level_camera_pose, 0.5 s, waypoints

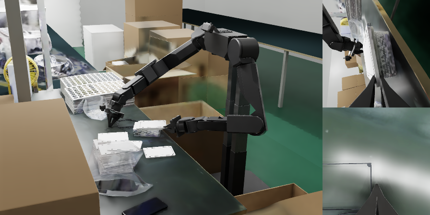R -290 823 1957, -33 90 -29, -65 0 76, 0. L 24 783 1834, -78 31 54, 25 95 -18, 8. Camera 836, 0 34 94, 100 0 0
R428706739467590471435500576000 L506696709422531554525595482008

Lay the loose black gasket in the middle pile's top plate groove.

R429703738468590471434501575000 L505688709421531554525595482003
